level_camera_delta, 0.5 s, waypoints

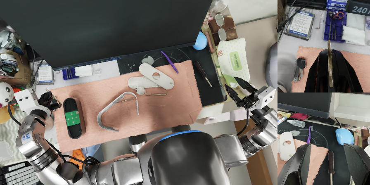R 325 553 79, -57 25 78, 81 3 58, 41. L -335 586 45, -14 70 70, 95 -11 29, 5. Camera 743, 0 100 8, 100 0 0

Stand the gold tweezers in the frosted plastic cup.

R500500500500500500499 L386461385521454525495
